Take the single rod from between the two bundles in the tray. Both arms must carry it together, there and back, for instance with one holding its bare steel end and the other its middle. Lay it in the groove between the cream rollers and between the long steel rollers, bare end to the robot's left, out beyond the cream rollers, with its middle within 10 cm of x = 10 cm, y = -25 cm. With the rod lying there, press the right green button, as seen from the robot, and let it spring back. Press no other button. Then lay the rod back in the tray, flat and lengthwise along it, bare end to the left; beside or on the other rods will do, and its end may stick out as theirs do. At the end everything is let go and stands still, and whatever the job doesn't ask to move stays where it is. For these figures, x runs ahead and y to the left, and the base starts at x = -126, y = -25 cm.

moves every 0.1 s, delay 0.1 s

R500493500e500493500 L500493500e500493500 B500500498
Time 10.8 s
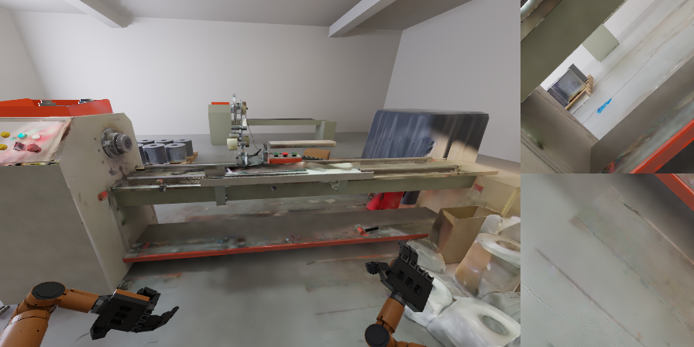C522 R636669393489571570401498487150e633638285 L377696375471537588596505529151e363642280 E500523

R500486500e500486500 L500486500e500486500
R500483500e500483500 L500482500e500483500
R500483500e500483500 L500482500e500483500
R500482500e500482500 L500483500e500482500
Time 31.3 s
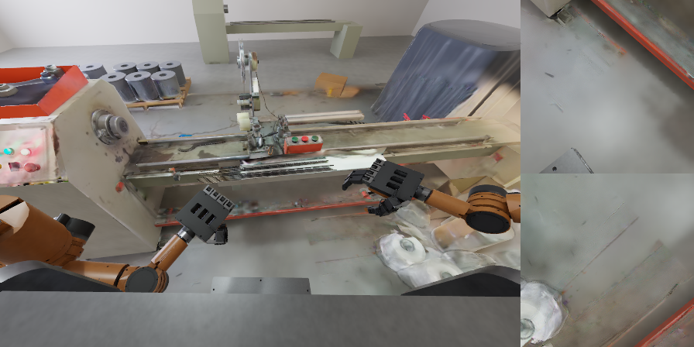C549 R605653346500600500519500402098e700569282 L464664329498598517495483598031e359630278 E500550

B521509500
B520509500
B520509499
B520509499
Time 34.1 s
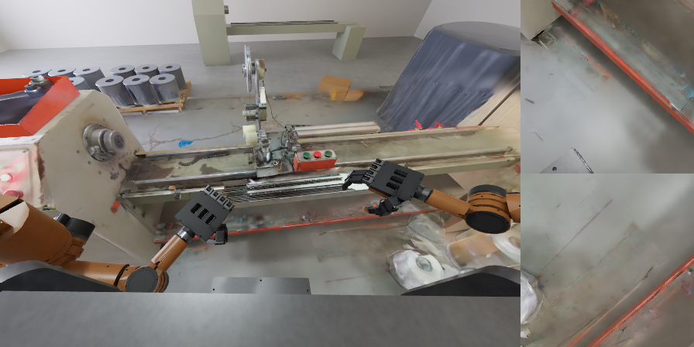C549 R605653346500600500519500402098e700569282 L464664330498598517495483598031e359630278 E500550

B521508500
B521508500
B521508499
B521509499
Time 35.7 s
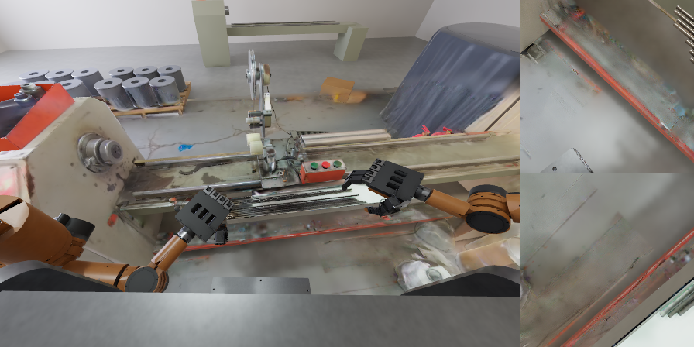C549 R605653346500600500519500402098e700569282 L464664330498598517495483598031e359630278 E500550

B520508499
B521508499
B521508499
B521509500
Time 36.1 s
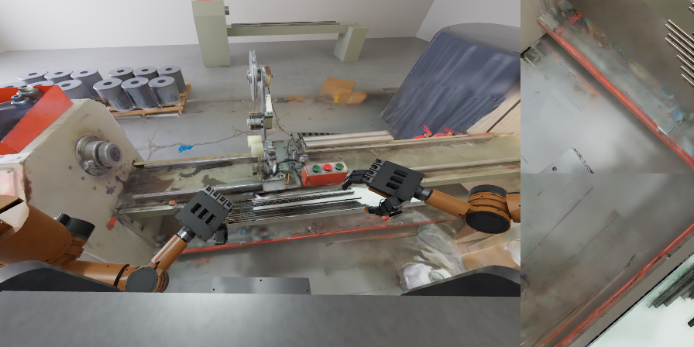C549 R605653346500600500519500402098e700569282 L464664330498598517495483598031e359630278 E500550

B521509500
B521509500
B520509499
B520508499
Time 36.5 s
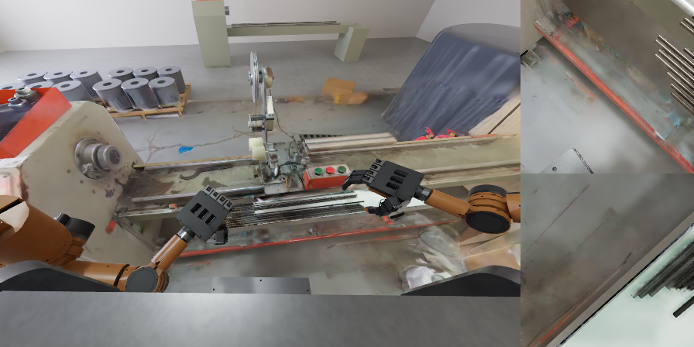C549 R605653346500600500519500402098e700569282 L464664330498598517495483598031e359630278 E500550

B520508500
B520508500
B521508499
B521509499
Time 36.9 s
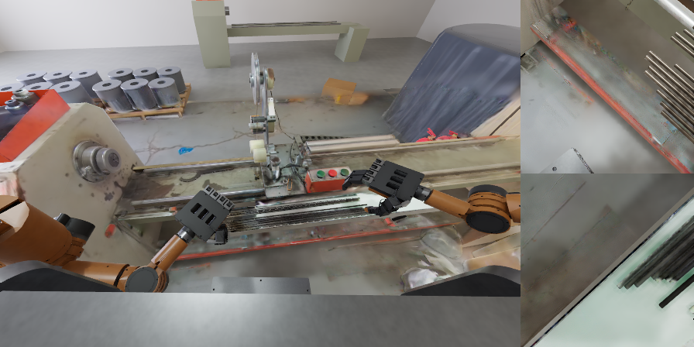C549 R605653346500600500519500402098e700569282 L464664330498598517495483598031e359630278 E500550

B521509499
B521509500
B521509500
B521508499
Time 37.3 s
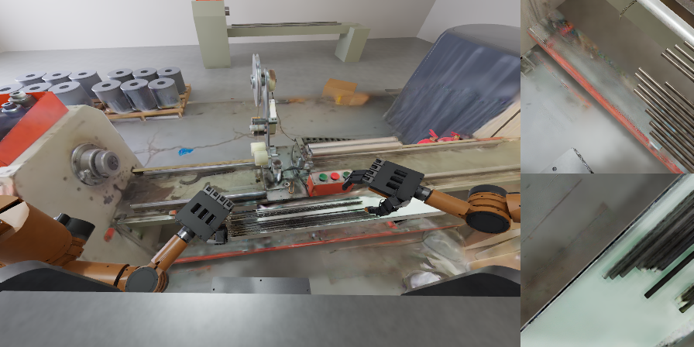C549 R605653346500600500519500402098e700569282 L464664330498598517495483598031e359630278 E500550

B516507499
B511505500
B506503500
hold
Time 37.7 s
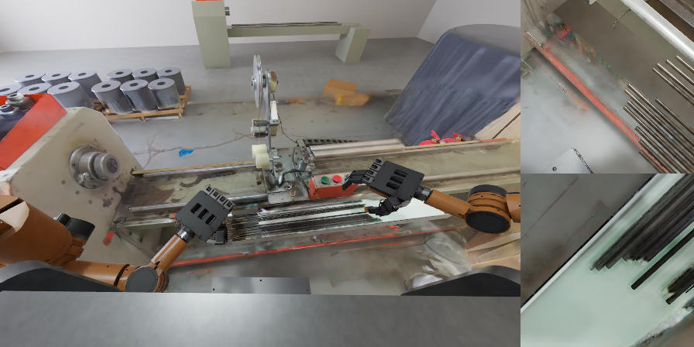C549 R605653346500600500519500402098e700569282 L464664330498598517495483598031e359630278 E500550

hold
hold
R505503499500503500500
R510505497499506500500
R522511491499512500500
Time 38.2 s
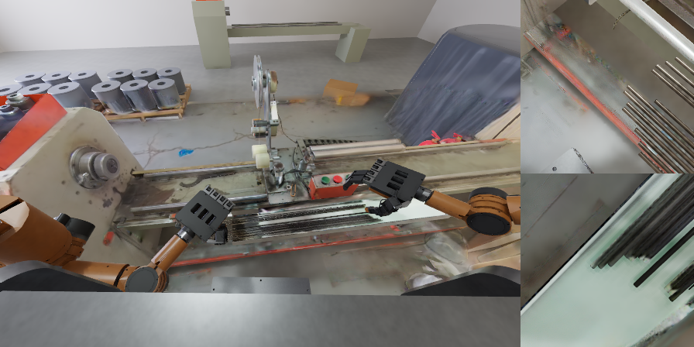C549 R606654346500600501516501401098e700570281 L464664330498598517495483598031e359630278 E500550

R532516489500517500500
R537520484498520500500
R540521484498521500500
R540522483499522501500
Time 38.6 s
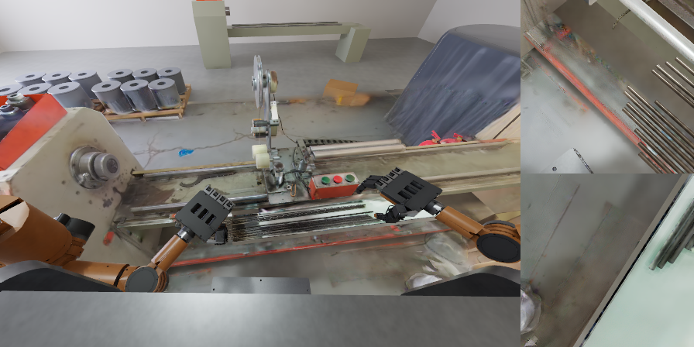C549 R621660342501600501489501401098e701573273 L464664330498598517495483598031e359630278 E500550

R540521484499522500500
R537522485499520500500
R534524487499519500500
R522531491499512501500
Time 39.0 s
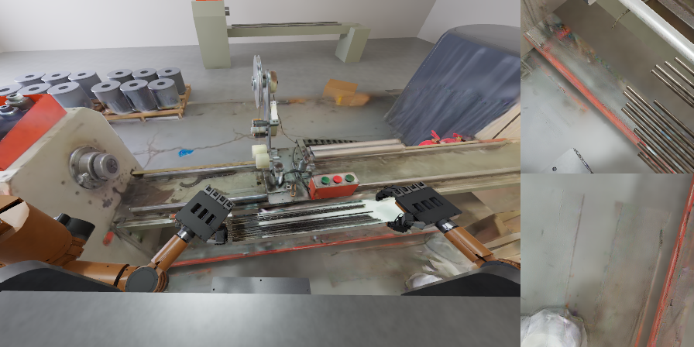C549 R638669336501600500457500410099e699582261 L464664330498598517495483598031e359630278 E500550

R510537495500506501500
R504532498
R500525499
R500517500
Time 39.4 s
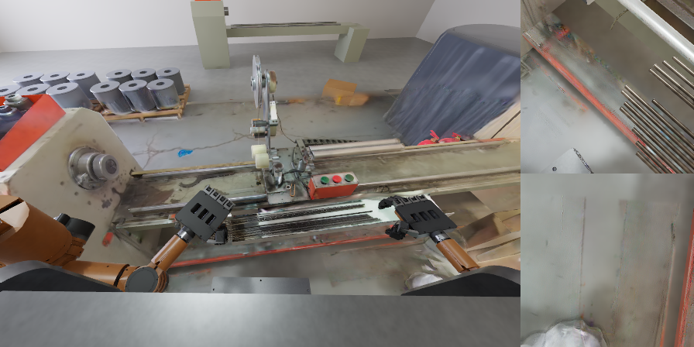C549 R643685334500600499449500414099e694592257 L464664330498598517495483598031e359630278 E500550

R500510500
R500505500
hold
hold
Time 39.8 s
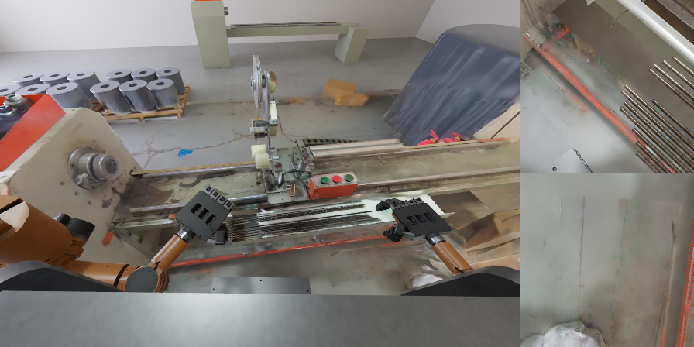C549 R643687334500600500449500414099e693595257 L464664330498598517495483598031e359630278 E500550

hold
R500501500
R500502500
R500502500
R500500500
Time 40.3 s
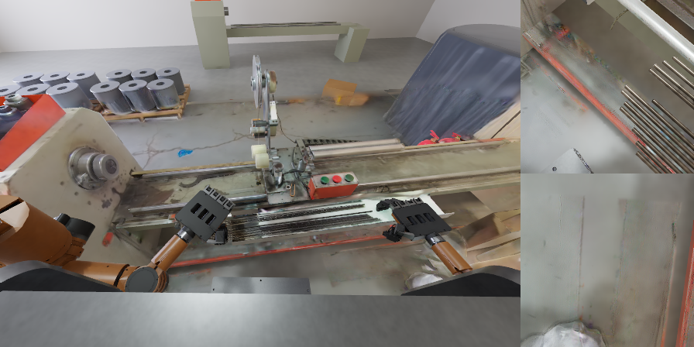C549 R643688334500600500449500414099e692595257 L464664330498598517495483598031e359630278 E500550

R500500500
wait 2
R495500499 L497503500499500500500
R490499497 L494506500497500500500
R482499496 L492507500496500500500
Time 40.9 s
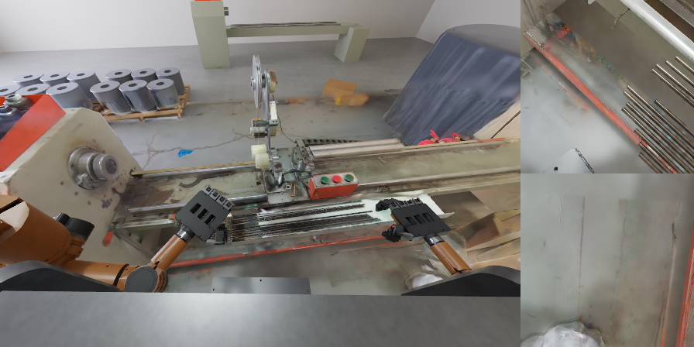C549 R641688333500600500449500414098e692597256 L464665330498599516495484599031e358630279 E500550

R475500497 L492507501496500499500
R473500497 L492508501496500499500
R472499497 L491508501496500500500
R472500497 L491508501496500500500
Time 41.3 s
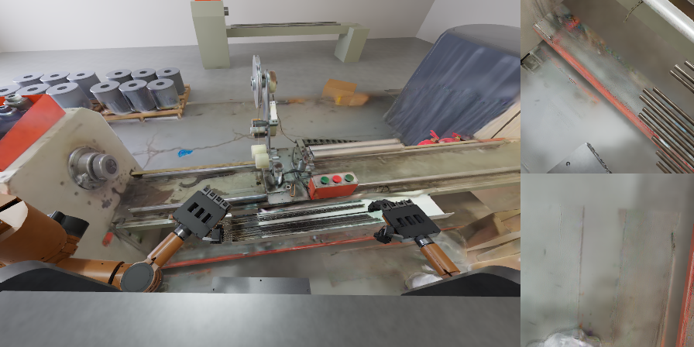C549 R630688332501600500449500414098e687602255 L460669330499600509495491599031e354629280 E500550

R472500496 L492508500496500499500
R476500497 L492508500496500499500
R478500497 L491509501496500500500e492495510
R485500498 L493507501497500500500e494495511
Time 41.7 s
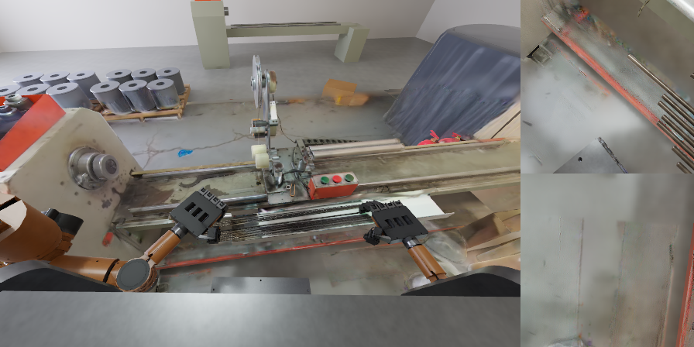C549 R619688330501600500449500414098e683608253 L456672330500600502495498600031e351627282 E500550

R490500499 L495504501498500500500
R497492500 L497502500
R502484500
R502472500
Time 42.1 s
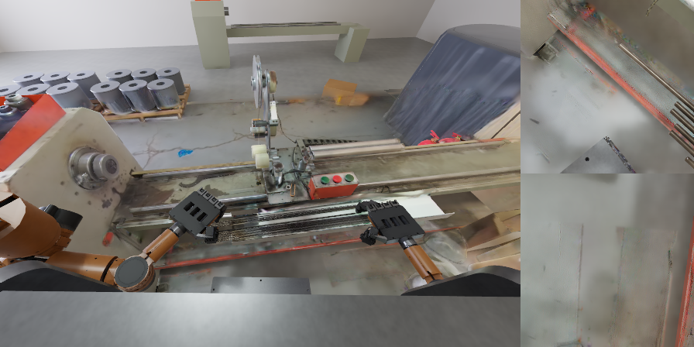C549 R617684330500600500449500414098e682608252 L455674330500600500495500600031e349626284 E500550

R499462500
R498471500
R499482500 Le501498507
R500491500 Le501498507
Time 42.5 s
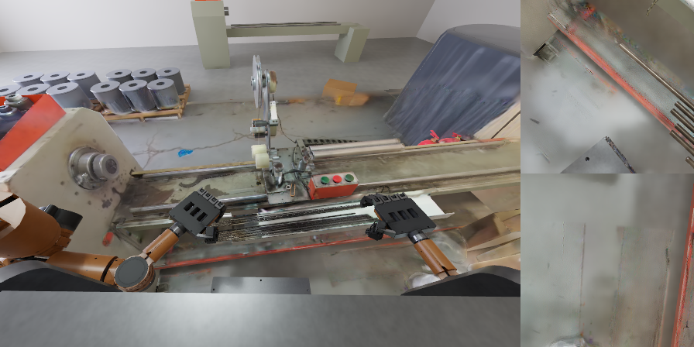C549 R617673330500600500449500414098e686604251 L455674330500600500495500600031e349626284 E500550

hold
hold
hold
hold
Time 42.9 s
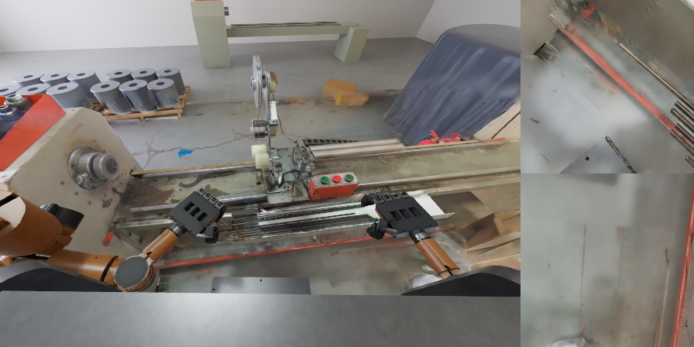C549 R617671330500600500449500414098e686603251 L455673330500600500495500600031e350626285 E500550

R496500501501497500460
R491500503501495501460
R482498507500489502472
R474497510501484503473
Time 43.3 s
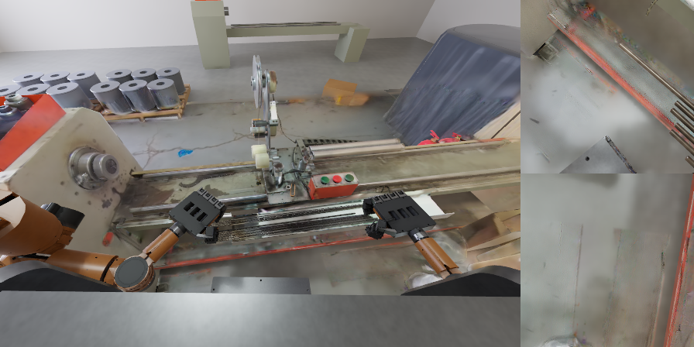C549 R612671332498600500458499409031e688602256 L455673330500600500495500600031e349625285 E500550

R470497512502482504500 L492503499
R468497513501480504500 L484507498
R467496514502479503500 L476511496
R467496515502479504500 L469513494e477486507
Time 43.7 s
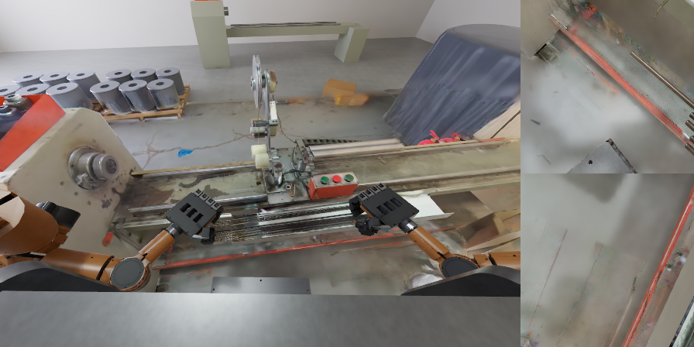C549 R597670337491600500487499401031e690598269 L449676329500600500495500600031e344623286 E500550

R465497515502479504500 L467513494e477485508
R464497516503479503500 L468513495
R458500511502483503500 L473516496
R452503508502486502500 L476519496
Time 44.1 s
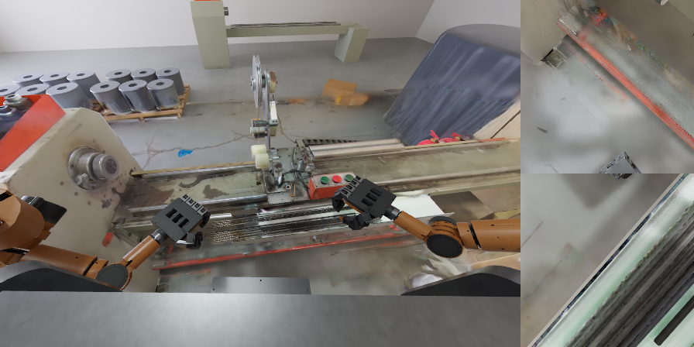C549 R583670341485599498514500401031e688597283 L437681327500600500495500600031e337618288 E500550

R455506502501491502500 L486520499
R460507499501495501500 L495521501
R469506496 L499518502
R475505496 L500515503
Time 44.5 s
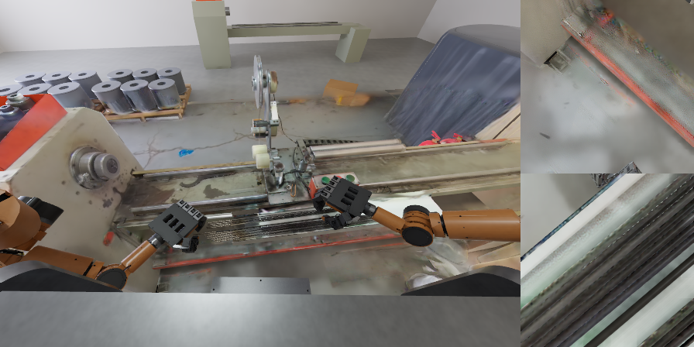C549 R565673342484599497526502403031e679605291 L432690327500600500495500600031e336618287 E500550

R484504497 L500511503
R490502498 L500508503
R496501499 L500504502
hold
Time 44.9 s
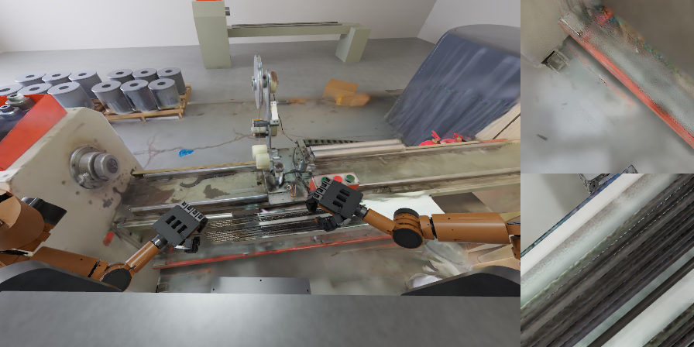C549 R559674341483599497526502404031e675609291 L432695328500600500495500600031e337619287 E500550

hold
hold
L500500500500500500477
L500500500500500500477
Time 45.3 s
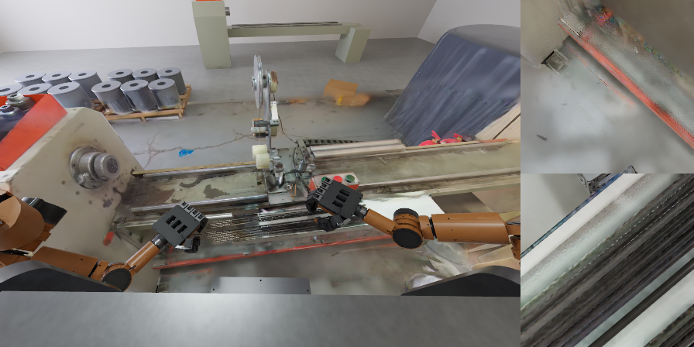C549 R559674341484599497526502404031e675609291 L432695328500600500495500600018e337619287 E500550

hold
hold
hold
L500493500
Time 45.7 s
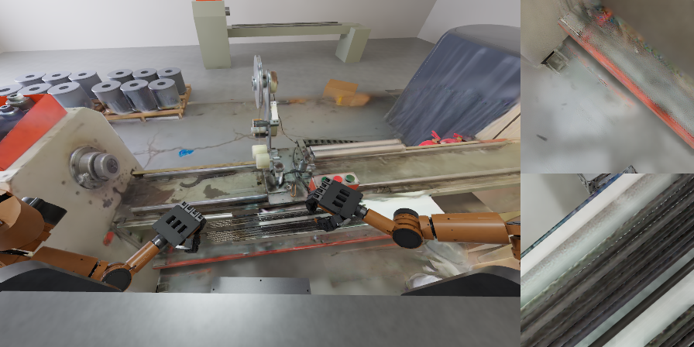C549 R559674341484599497526502404031e675609291 L432695328500600500495500600005e337619287 E500550

L500486501500499501500
L501475498502499504500
L503467494504499505500
L505466489507499505500
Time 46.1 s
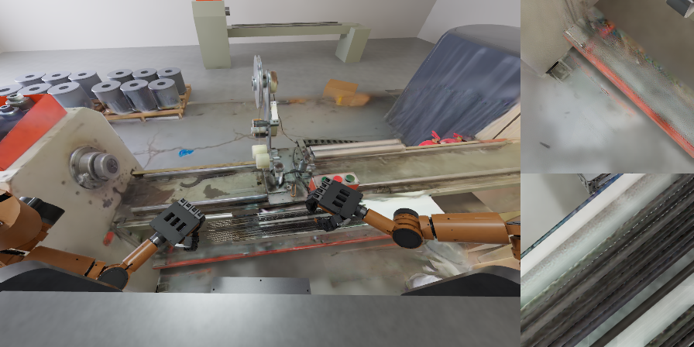C549 R559674341484599497526502404031e675609291 L432686328495600503494496600005e336619286 E500550

L506466485511499506500
L507467483511499506500
L507467483510498507500
L507469485509498506500
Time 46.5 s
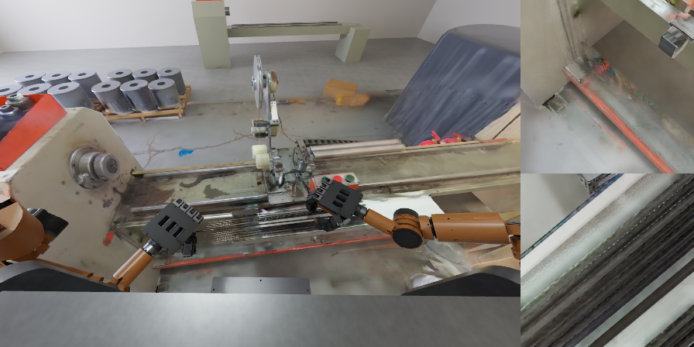C549 R559674341483599497526502404031e675609291 L434669321482596522493476597005e340623279 E500550

L507472487508499504500e513508490
L504481491506500503500e510505497
L503490494504500502500
L501495497
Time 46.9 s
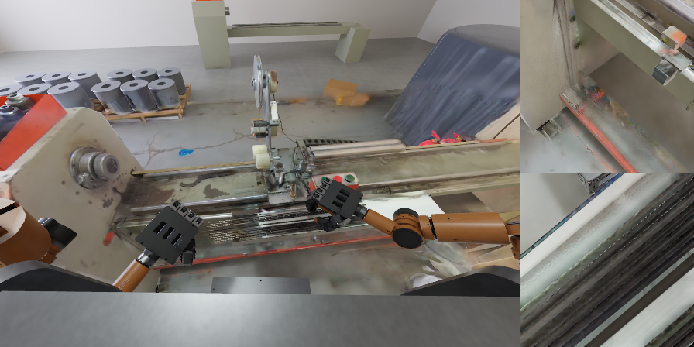C549 R559674341483599497526502404031e675609291 L436660317477592531494467594005e344625275 E500550

hold
hold
hold
R500507499
R500515499
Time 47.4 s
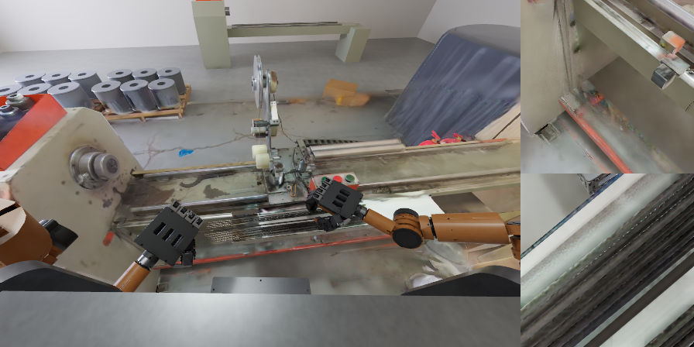C549 R559675341483599497526502404031e674610291 L436660317477592531494466594005e345626274 E500550

R500518500
R499519501
R499514502
R500509503
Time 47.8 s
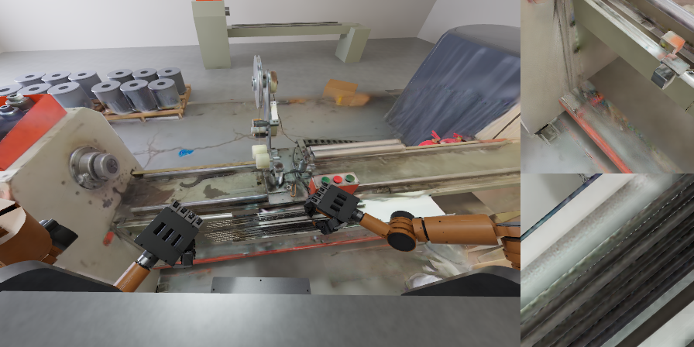C549 R559683341483599497526502404031e671612291 L436660317477592531494466594005e345626274 E500550

R500504502
hold
hold
hold
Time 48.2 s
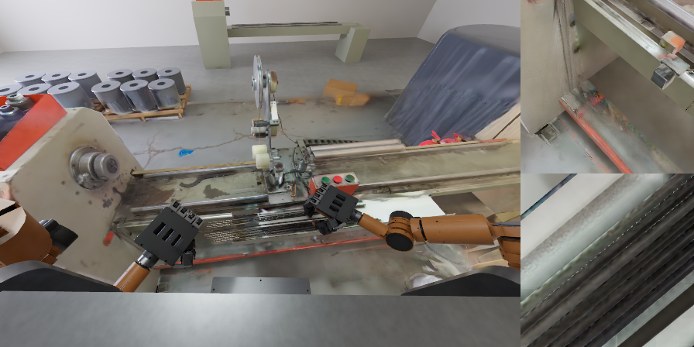C549 R559684341483599497526502404031e670612292 L436660317477592531494466594005e345626274 E500550

R500500500500500501477
R500500500500500501477
hold
hold
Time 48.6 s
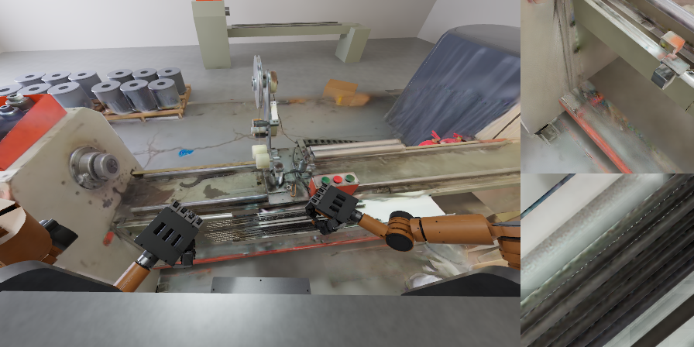C549 R559684341483598497526502404005e670612292 L436660317477592531494466594005e345626274 E500550

hold
hold
hold
R500495500 L500498502500500499500
R500491500500500499500 L500495503
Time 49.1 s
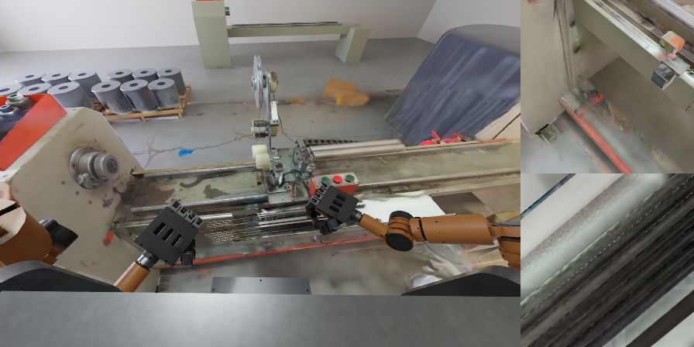C549 R559683341483598497526502404005e670612292 L436660317477592531494466594005e344625275 E500550

R502480501500501497500 L499489506500502498500
R502469501501502497500 L498483509500503496500
R503461507500503497500 L498478518500503496500
R505457512500503497500 L500474525501503496500e493487536
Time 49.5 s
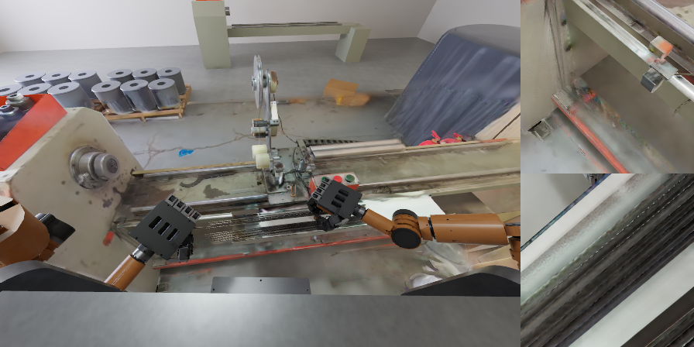C549 R560671343489599498524501403005e675609290 L436653322483593531496468594005e341622282 E500550

R507459519500503498500 L502474532501502497500e497485541
R508465525500503498500 L505476537501503498500
R506473523 L505481532
R505480519500501500500 L503485527501501499500
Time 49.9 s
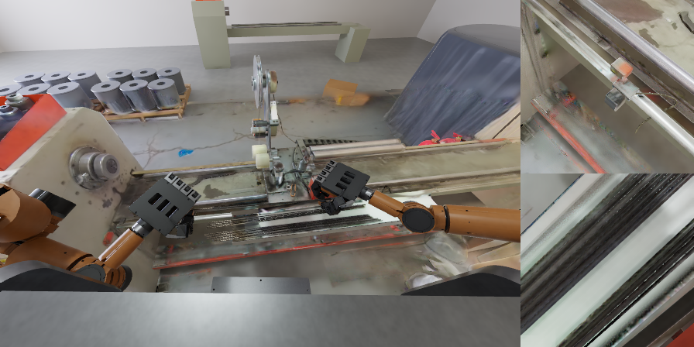C549 R562657351491600499521501402005e679606289 L437644334487594532497467594005e340617295 E500550

R504487514 L503489517e508482536
R502492508 L502493510e506488523
R501496504 L502496505
L501498502
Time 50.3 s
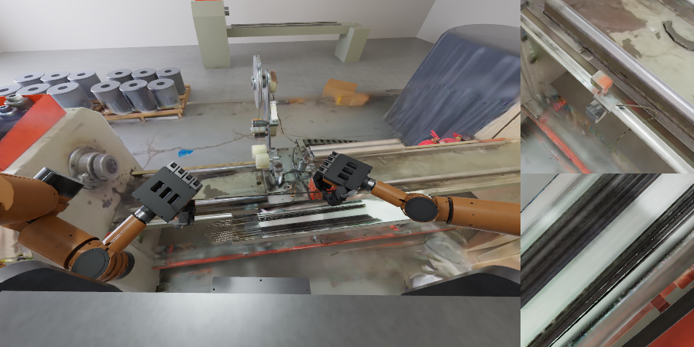C549 R564652356492600499520501402005e680604291 L438640341488594533498466594005e343611308 E500550

hold
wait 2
R504498506500501500500 L504497506
R508496513501501500500 L508494513
R516490528503501501500 L516487527
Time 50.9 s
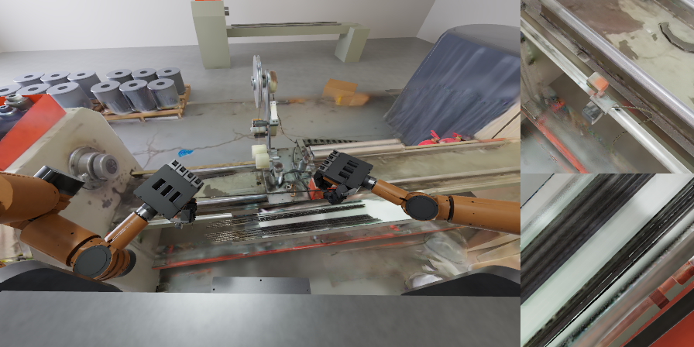C549 R565651358491600500519501402005e681601293 L440639344488594533498466594005e345609311 E500550

R523486540504501501500 L523481539500501501500e519480533
R527484547506500500500 L526476546e522476536
R528483549506500501500 L528474548500500501500
R530483552506501500500 L528475550
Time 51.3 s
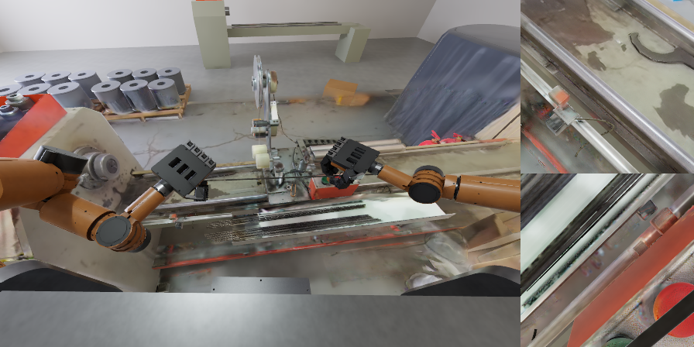C549 R574646374488599504519506402005e684592299 L449632360486594532499467595005e351603321 E500550

R529484553506501501500 L529475550501500500500
R526487553506501501500 L526479551501500501500
R525491554505501500500 L524482553e521476520
R522493554505501501500 L522485554500499501500e520478517
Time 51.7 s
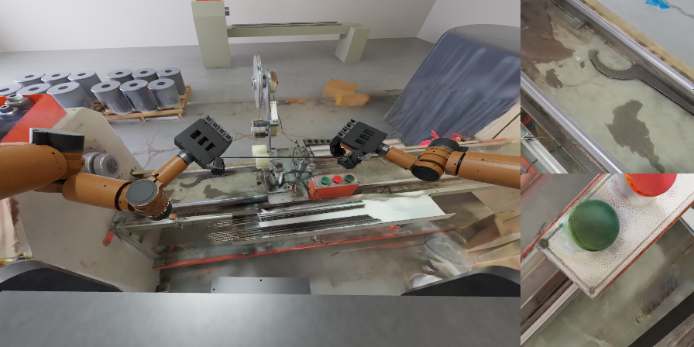C549 R586640397486598512517514402005e682583308 L461624382485593532500467595005e360595329 E500550

R520495554505501501500 L520486554501500502500
R515497546503500501500 L516489546
R513498541503500501500 L514492540500499501500
R509504530502501502500 L511493530500499503500
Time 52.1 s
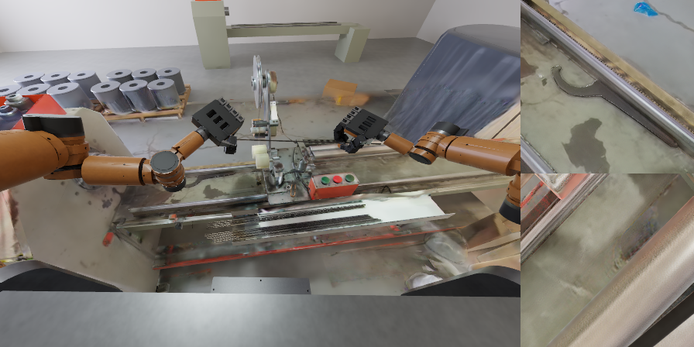C549 R595638418483597517516520403005e673583317 L469619403483593532501467594005e368589335 E500550

R506509522501501503500 L509493524500500503500
R503510514 L507494515500501502500e510501500
R501508507500500502500 L504496508500501502500e507505498
R500504502 L501499503
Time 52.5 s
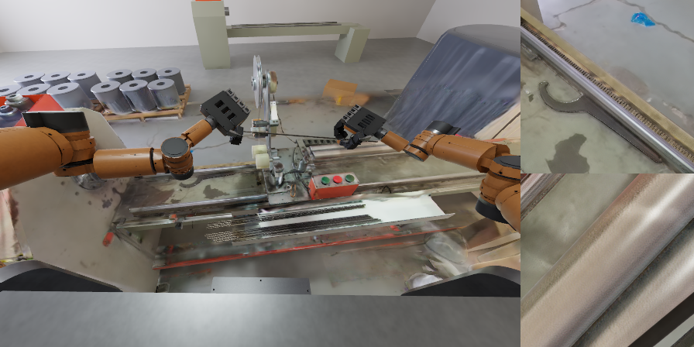C549 R597641427479596519514522403005e664587322 L473617412479592533503467594005e374587336 E500550

R500502500
hold
hold
R500507499 L500507499
R500513498 L500513498
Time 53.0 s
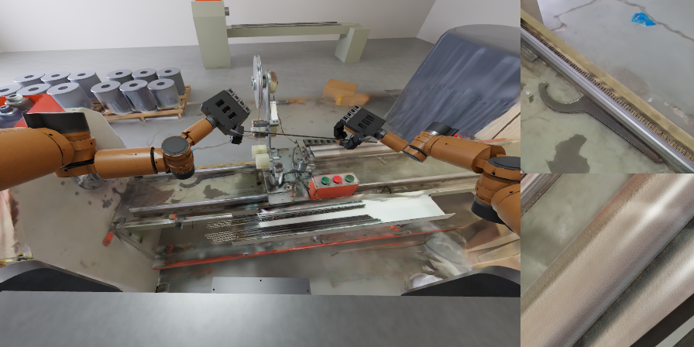C549 R598642427479596519514522403005e662588323 L473617412479592532503467594005e374588335 E500550

R499513498 L500513498
R500510499 L500510499
R500506500 L500506500
R500502500
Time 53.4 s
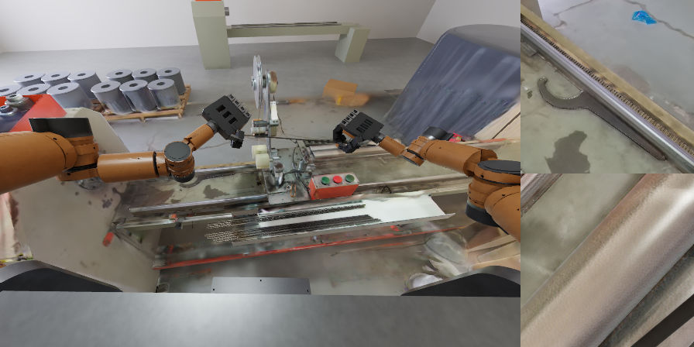C549 R598646426479596519514522403005e659591323 L473621412479592532503467595005e374590334 E500550

hold
hold
R500500500500500499526
R500500500500500499526
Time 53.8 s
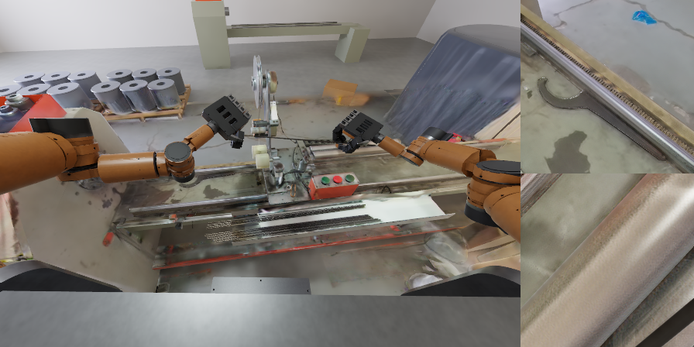C549 R597647426479596519514522403014e659591323 L473622412479592532503467595005e374590334 E500550

R500500500500500500507
hold
hold
hold
